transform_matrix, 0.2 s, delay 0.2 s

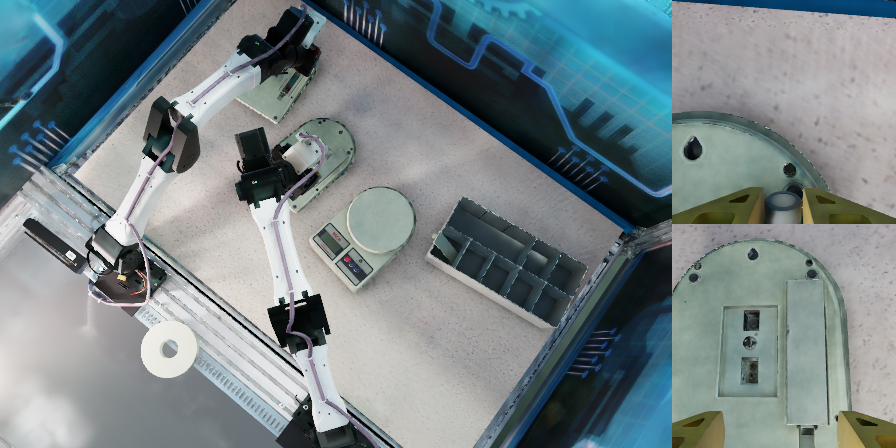R 401 95 134, 62 -5 -78, -16 -98 -7, 40. L 643 282 68, 61 6 -79, 9 -100 0, 13. Camera 138 -195 1281, 17 13 -98, 62 -79 0
right matrix: 0.765 -0.161 0.623 0.401 -0.167 -0.985 -0.049 0.095 0.621 -0.067 -0.781 0.134; gripper: 0.040
left matrix: 0.790 0.088 0.606 0.643 0.068 -0.996 0.056 0.282 0.609 -0.003 -0.793 0.068; gripper: 0.013

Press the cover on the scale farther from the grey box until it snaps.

right matrix: 0.815 -0.162 0.556 0.400 -0.127 -0.987 -0.101 0.087 0.565 0.012 -0.825 0.090; gripper: 0.041
left matrix: 0.835 0.088 0.543 0.630 0.071 -0.996 0.053 0.282 0.546 -0.006 -0.838 0.048; gripper: 0.000
